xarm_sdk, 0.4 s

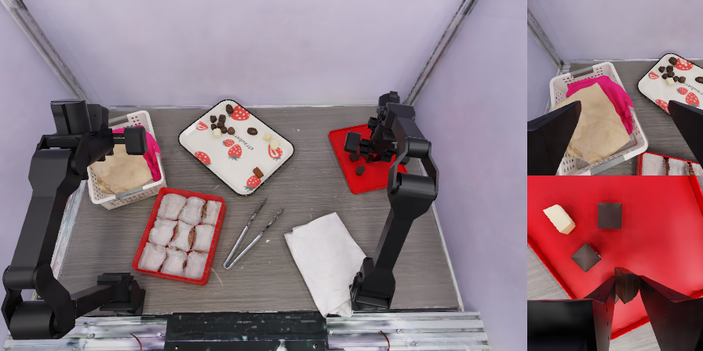R 412 -391 55, 9 -3 -100, -30 -96 0, 19. L 354 309 284, 76 2 -65, 0 -100 -3, 86. Camera -115 -48 920, 48 0 -88, -1 -100 0
right.set_servo_cartesian([412.2, -391.3, 54.8, 179.8, -5.6, -17.2])
right.set_gripper_position(193)
left.set_servo_cartesian([353.5, 308.8, 284.2, -177.6, -49.2, -1.9])
left.set_gripper_position(848)

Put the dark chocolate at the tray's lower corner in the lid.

right.set_servo_cartesian([416.6, -411.2, 25.9, 179.8, -5.7, -19.2])
right.set_gripper_position(66)
left.set_servo_cartesian([353.3, 308.7, 284.1, -177.8, -49.2, -1.7])
left.set_gripper_position(850)
